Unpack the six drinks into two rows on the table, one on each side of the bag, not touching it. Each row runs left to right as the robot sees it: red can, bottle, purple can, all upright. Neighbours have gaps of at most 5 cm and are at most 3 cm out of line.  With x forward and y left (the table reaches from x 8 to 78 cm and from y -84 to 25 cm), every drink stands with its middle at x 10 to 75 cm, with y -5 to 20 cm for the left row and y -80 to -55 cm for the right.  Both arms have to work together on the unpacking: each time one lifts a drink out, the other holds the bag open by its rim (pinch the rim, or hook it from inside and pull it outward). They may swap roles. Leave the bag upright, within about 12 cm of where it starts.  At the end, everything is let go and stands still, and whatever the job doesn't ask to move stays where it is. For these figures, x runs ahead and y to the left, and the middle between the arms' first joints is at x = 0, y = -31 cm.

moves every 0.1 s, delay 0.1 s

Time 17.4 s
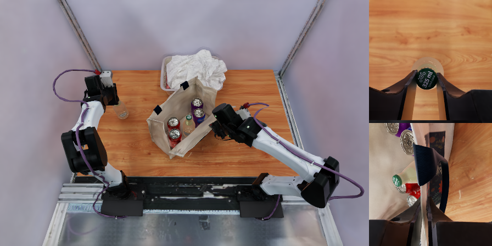C560 R525693359486574566557561445005 L408703405500564577600498502027

L500485503504500501490
L500487502503500501490
L499487502503500501490
L499488502
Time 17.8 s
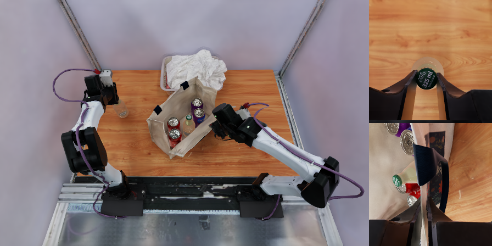C560 R525693359486574566557561445005 L408702405500562578600498501027

L499490502
L500495501
hold
L499504498
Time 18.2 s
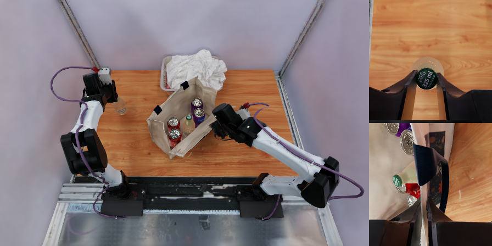C560 R525693359486574566557561445005 L408698406499560580600499501027

L499505498
L500505498
L500504499
L500504498
L500504498
L500504498
L500504499
L500511497
L501518495
L501523494
L501527494
R501501500 L500521496
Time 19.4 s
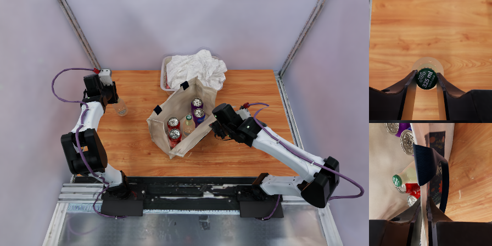C560 R525693359486574566557561445005 L408701405500560580600499501027

R501501500499500499496 L500512500
L499506502502500500533
L500505502502500500533
L500507500501500500531
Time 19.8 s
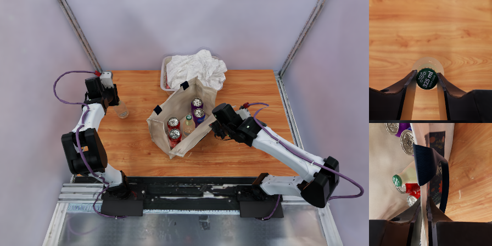C560 R525693359486574566557561445005 L408702405499559580600500501043

L501514495497500499500
L502526489491500498500
L503532486489500497500
L503531487489499497500
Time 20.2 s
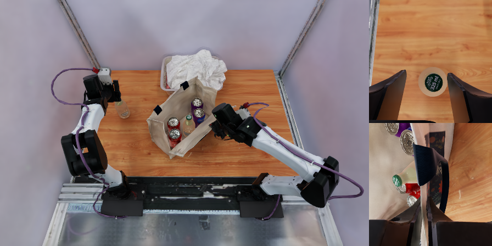C560 R525693359486574566557560445005 L407697408499552585600502501059

L502527489490499497500
L501520492492499498500
L501501490495500499500
L501483486497500499500
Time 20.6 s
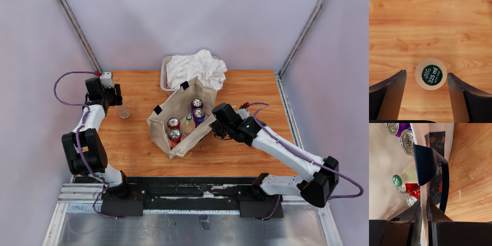C560 R525693359486574566557560445005 L408703405500559581600500500059

L508459483498504500500
L515436482501507500500
L534418484502518502500
L552415482502527502500
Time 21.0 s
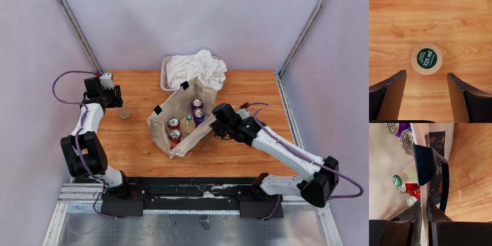C560 R525693359486574566557560445005 L410699400503565576600497498059

L572430478497536503507
L583446472492541504507
L586458469490544506510
L585467470490545507506
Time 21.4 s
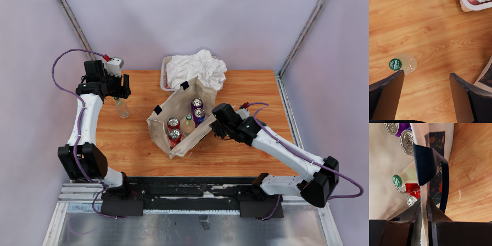C560 R525693359486574566557560445005 L430676397525565572594501467067

L582477470490545509509
L579482469491544510506
L575486469494544511509
L572488470497544512506
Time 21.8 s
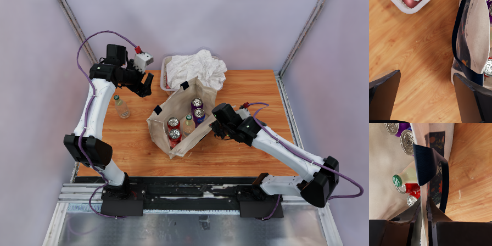C560 R525693359486574566557560445005 L457668392547573550571503429077

L567495470499544513500
L564499471501545513500
L557509471502545513500
L551515472503544513500
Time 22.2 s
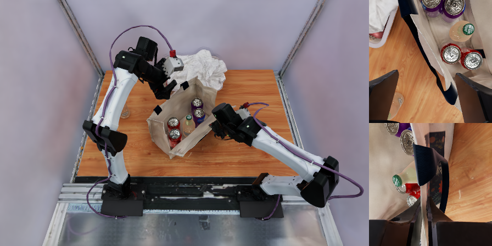C560 R525693359486574566557560445005 L480667387554580527533509406082

L541525472505544513500
L535531473506545513500
L523537472508545512500
L515544472509546511500
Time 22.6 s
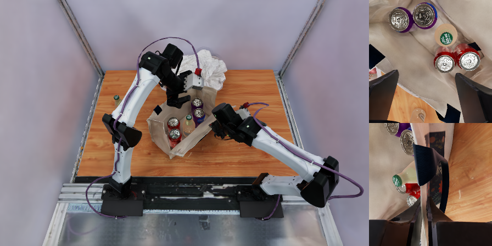C560 R525693359486574566557560445005 L495676380550586506490513401082

L499547468506546509500
L488532468507546504500
L479511469505543498500
L475501468502541497500
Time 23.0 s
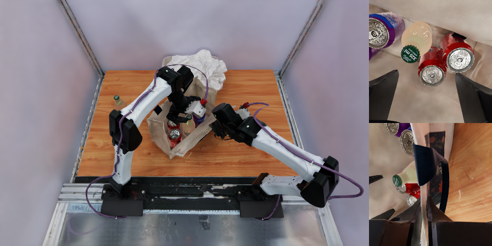C560 R525693359486574566557560445005 L494697369535592482448503414082

L474502470498535497500
L473509468493530499500
L477512473492522500500
L484510478494515499500
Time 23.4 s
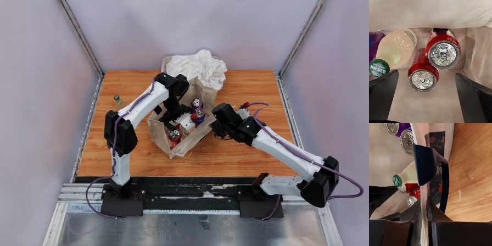C560 R525693359486574566557560445005 L488702362527592471424501435082

L491500483497509498500
L495493487498505498500
L497487491500503497500
L498486492500502497500
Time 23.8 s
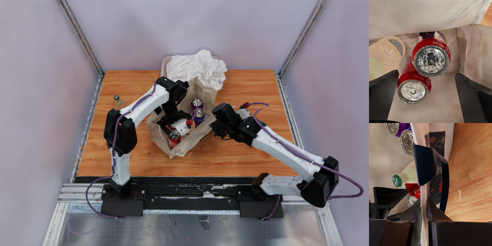C560 R525693359486574566557560445005 L485707359523591465419498442082

L498486492500502497500
L497486491499502497500
L497487491
L496491492
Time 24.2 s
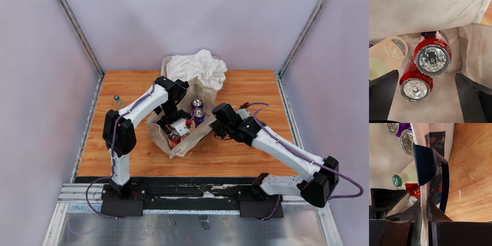C560 R525693359486574566557560445005 L486705359525591466417501444082

L496496493497500501500
L496500496497499502500
L498501498
hold
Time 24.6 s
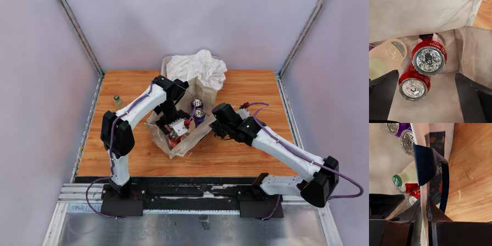C560 R525693359486574566557560445005 L485703357525590464417501444082

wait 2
L501501502
L501501502
L501501502
L501501502
L500502501
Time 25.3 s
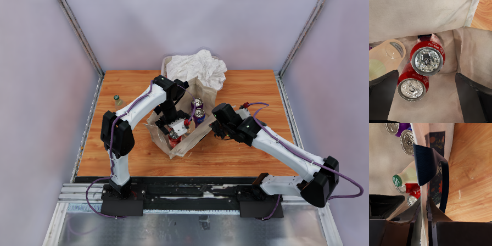C560 R525693359486574566557560445005 L485703357525590464417500444082

L500502501
L500503501
L500502501
L500502501
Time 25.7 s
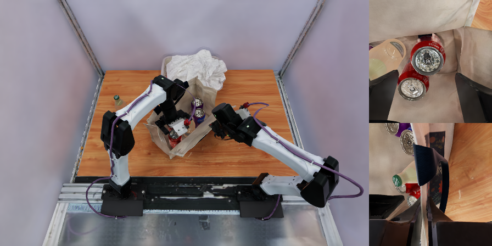C560 R525693359486574566557560445005 L485703357525590464417500444082

hold
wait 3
L500510502
L499520503
L499528503
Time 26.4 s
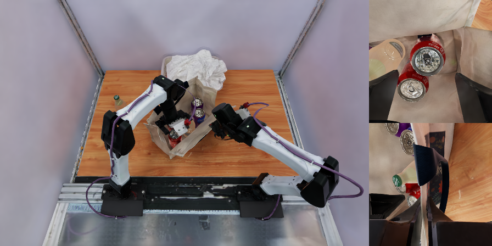C560 R525693359486574566558560445005 L485704357525590464418500443082

L499534503
L500538503
L502542503
L501540502
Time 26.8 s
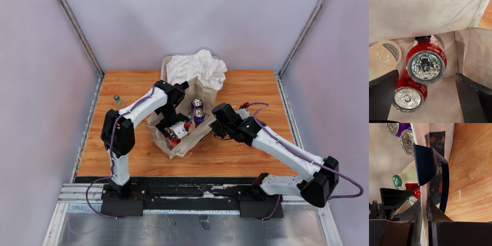C560 R525693359486574566558560445005 L484712357524590463418499443082

L502535503
L502524501
L502516497
L502511493
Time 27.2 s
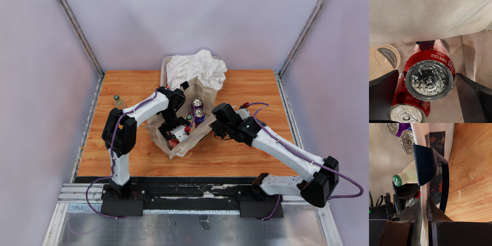C560 R525693359486574566558560445005 L485720359526590464418501443082

L501508490
L500507489
L499506490
L498505490499501502460
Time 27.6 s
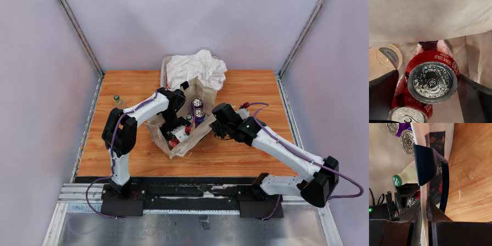C560 R525693359486574566558560445005 L486721359526590465418502442082

L498505490499501502460
L499504492500502501460
L500504493500502501460
L500504493500502501460
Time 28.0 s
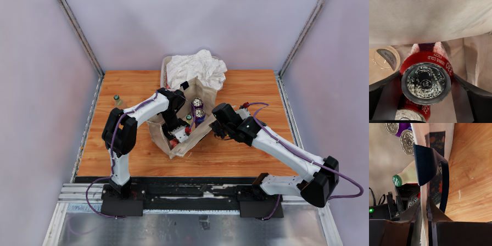C560 R525693359486574566558560445005 L485721358526590465419501442066

L500504494500502501460
L499496495
L498487496
L498470498
